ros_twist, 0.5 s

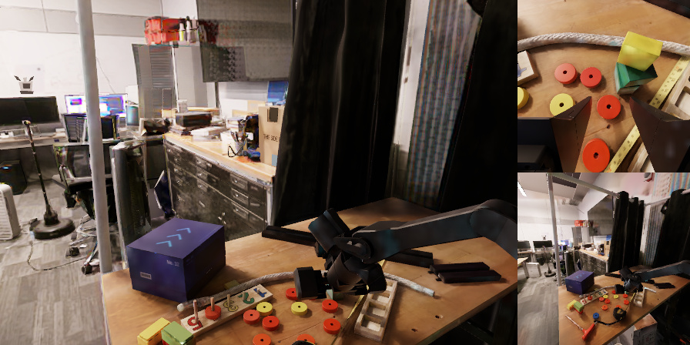R 411 -87 48, 50 -37 -78, -59 -80 0, 46. Camera 51 462 506, 71 -65 -27, -68 -73 -2

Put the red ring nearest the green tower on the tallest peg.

twist: {linear: {x: 0.001, y: 0.002, z: -0.038}, angular: {x: 0.00, y: 0.00, z: 0.00}}
gripper: {position: 0.047}
